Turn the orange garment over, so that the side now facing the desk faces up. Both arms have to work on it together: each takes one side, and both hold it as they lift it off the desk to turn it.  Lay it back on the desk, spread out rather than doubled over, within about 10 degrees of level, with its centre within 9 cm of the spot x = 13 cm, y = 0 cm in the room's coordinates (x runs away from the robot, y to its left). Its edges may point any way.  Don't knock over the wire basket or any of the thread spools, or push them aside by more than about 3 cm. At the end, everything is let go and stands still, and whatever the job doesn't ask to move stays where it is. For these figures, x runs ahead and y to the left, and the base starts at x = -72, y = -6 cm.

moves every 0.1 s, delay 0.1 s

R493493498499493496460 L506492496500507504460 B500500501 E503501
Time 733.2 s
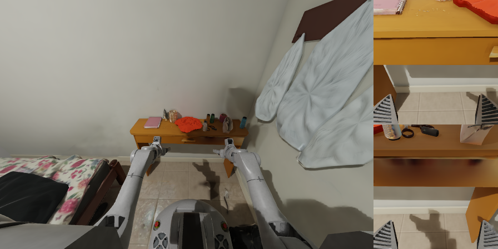C532 R566663409505566575600498495119e548602264 L446661415501564577600501497119e431602268 E500533

R487486496499486493460 L513484491501515507460
R487483495499483490460 L512482488501518509460
R490483494498483489460 L509483487501517510460
R489482495498482490460 L510482488501517510460
R490481496499483490460 L511482488501518510460
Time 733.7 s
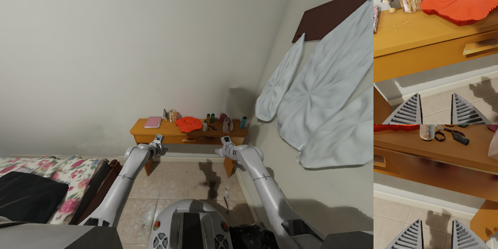C532 R558658407495567574598488517042e558603263 L453654411512563576596511475045e420599267 E500533

R490481496499483490474 L510482488502518510472
R489481496499483490493 L510480490502518510489
R491480497499483489500 L512479491502518510500
R490481497499483489500 L511477492502518510500
R491480498499483490500 L512477492502518510500
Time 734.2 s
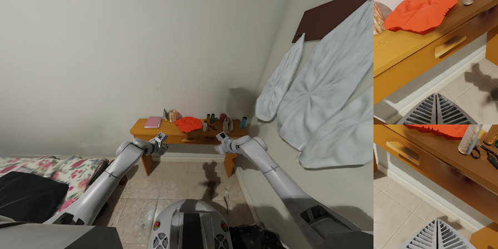C532 R549649404483572567583473550000e577599268 L461645404528565571579527444000e403589270 E500533

R491479498499483490500 L512477492503518510500
R491478498500483490500 L512476492503518509500
R490477499500483490500 L512477492503518509500
R489477500500483490500 L512477492503518510500
R489476501500483490500 L513477492502518510500
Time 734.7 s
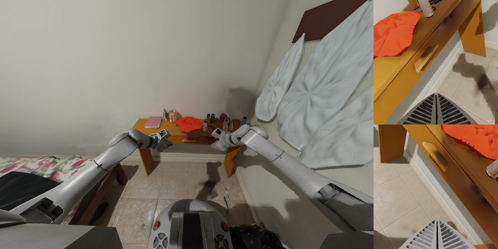C532 R542642401476577559561465571000e591590276 L468636399538568563555538426000e392578275 E500533

R489476501500483490500 L513476493502518509500
R488475501501483490500 L513475494503518509500
R488474502501483490500 L513476493503518509500
R487475501500482491500 L513475492503518509500
R487475501500483491500 L513475493503518509500
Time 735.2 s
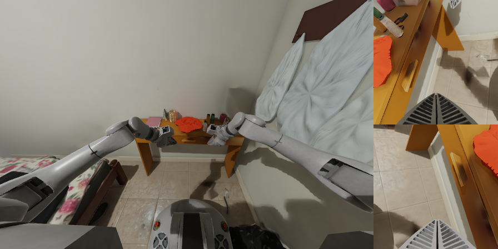C532 R533633398472583548527459587000e599577288 L477626392546573550520546414000e386564283 E500533

R487476501500483491500 L514475493503518509500
R492483502501490494500 L508483498503511506500
R499489505501497498500 L501490503502503502500
hold
hold
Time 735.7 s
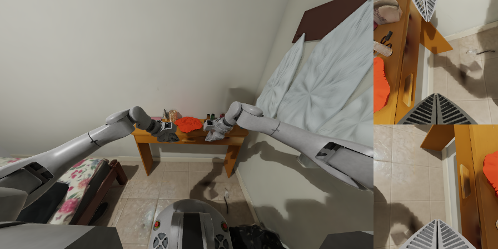C532 R530625398472586543507458590000e600569296 L481618390548576544499550414000e385557288 E500533

R498501499
R498501498
R499501498
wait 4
B505500500
B510500500
B515500500
B519500500
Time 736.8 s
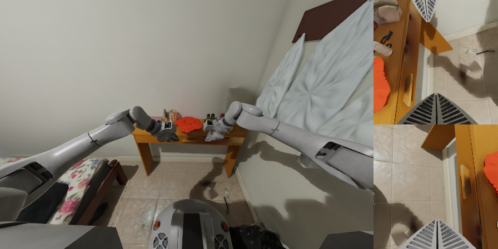C532 R529626398472586542507458591000e599569296 L481618390548576544499550413000e385557289 E500533

B521501500
B521501499
B522501499
B522501500
B522501500
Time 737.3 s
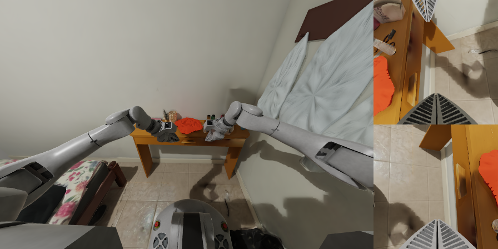C533 R536631396472586542506458591000e607574294 L487623387547576544499550413000e392562286 E500533

B522501499
B522501499
B521502500
B521502500
B521502499
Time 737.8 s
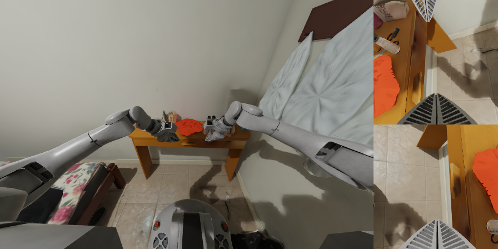C533 R538626394472586542507458591000e608570292 L490619386548576544499550413000e394557284 E500533

B522502499
B522502499
B522502499
B522502499
B522502499
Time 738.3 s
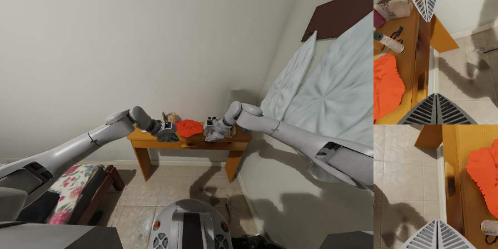C534 R535628394472586542506458591000e606572293 L486621386547576544499550413000e392559284 E500533

B522502499
B522503499
B521503499
B521503499
B521503499
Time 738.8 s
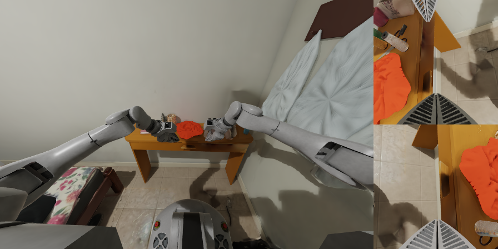C532 R534623398473586542507458591000e603566295 L485615390548576543498550413000e389554289 E500533

B521502500
B522502499
B522502499
B522502499
B522502499
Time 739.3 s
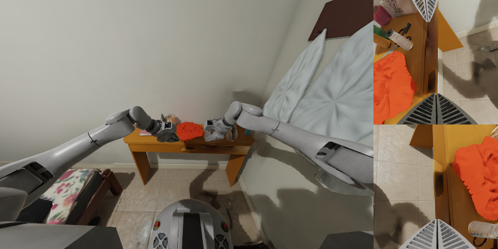C532 R534625395472586542506458591000e604568293 L485618386547576544499550413000e390556284 E500533

B522503499
B522503500
B522503500
B522503499
B522502499
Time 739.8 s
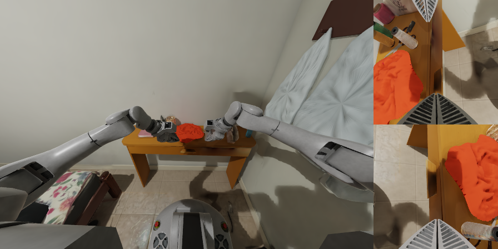C532 R534624399472586542507458591000e604568297 L486617391548576544499550413000e390555289 E500533

B521502499
B521502499
B521502499
B522502500
B522502499
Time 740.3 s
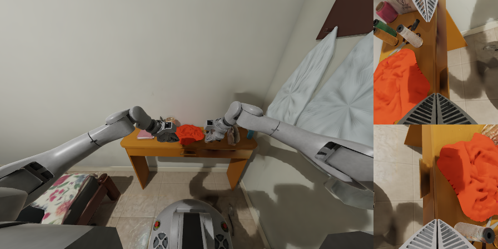C532 R535624395472586542506458591000e605567293 L486617386547576544499550413000e391555284 E500533

B522503499
B522503499
B522503499
B522503499
B522502499
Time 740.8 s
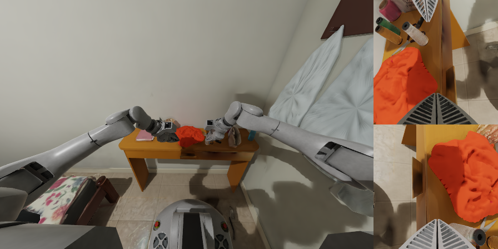C532 R537625394472586542506458591000e607568293 L488617386548576544499550413000e393556284 E500533

B521502499
B521502499
B521502499
B521502500
B522502500
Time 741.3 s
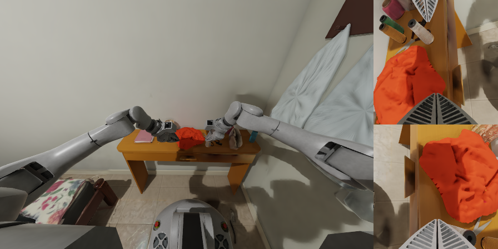C532 R536625395472586542507458591000e606569293 L488618386548576543499550413000e392557285 E500533

B522502499
B522503499
B522503499
B522503499
B522503499
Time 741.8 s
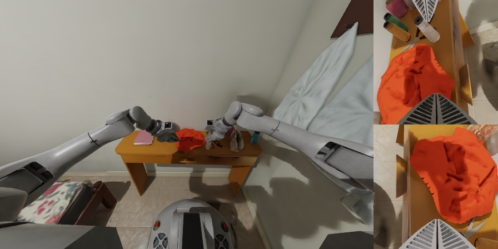C533 R535628394472586542506458591000e606571293 L487621385547576544500550413000e392559283 E500533

B522502499
B522502499
B521502499
B521502500
B521502500
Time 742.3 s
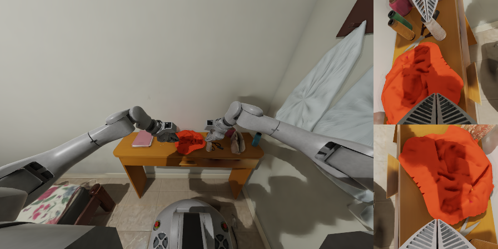C532 R534626395472586542507458591000e604569293 L485619387548576544499550413000e389557285 E500533

B522502499
B522502499
B522502499
B522503499
B522503499
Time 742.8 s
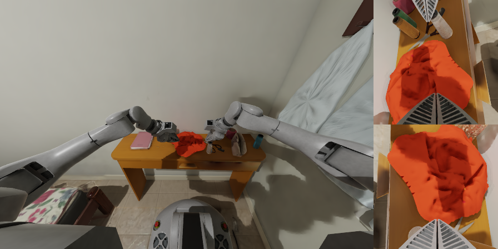C532 R535625397471586541505458591000e607568296 L486617387547576544500550413000e393556284 E500533

B522503499
B522503499
B521502499
B521502499
B521502499
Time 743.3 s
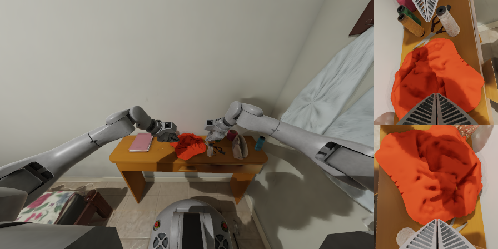C532 R535626396472586542506458591000e606570294 L486619387547576544499550413000e391557285 E500533

B521502499
B522502499
B522502500
B522502500
B522502499
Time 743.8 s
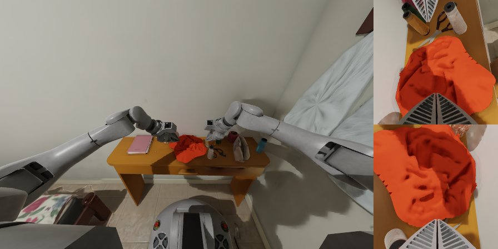C533 R538629394472586542505458591000e609572294 L489622385547576544500550413000e395560282 E500533

B522502499
B522502499
B522503499
B522503499
B521503500
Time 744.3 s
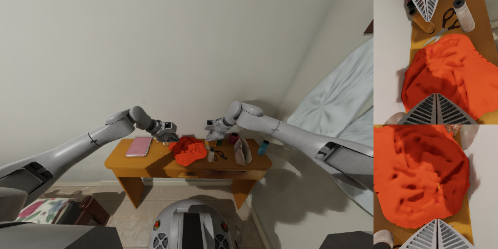C533 R540627392472586542505458591000e612570291 L492619383547576544500550413000e398558280 E500533

B521502499
B521502499
B522502499
B522502499
B517502500
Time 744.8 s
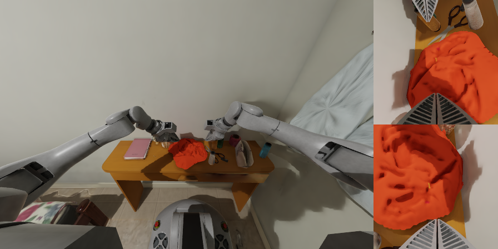C533 R538626399472586542506458591000e609569298 L490619391547576544499550413000e395557288 E500533

B512502500
B507502500
hold
hold
hold
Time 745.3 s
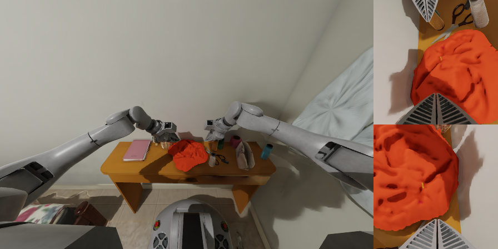C532 R533625396472586542507458591000e603568294 L484618388548576543499550413000e389556286 E500533

hold
R495502500 L503505497
R490504499501499500500 L506509493
R488505499 L508512491
R488506499 L509512491
R487507499e496498505 L509512491
R490506500e498497505 L507510493
